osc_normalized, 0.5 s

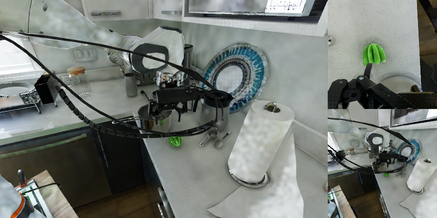R 546 -199 156, -4 2 -100, -80 60 4, 87. Camera 145 -545 549, 63 57 -53, 66 -75 -2

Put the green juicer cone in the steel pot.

[0.086, -0.041, -0.128, -0.026, -0.018, 0.096, -1.00]
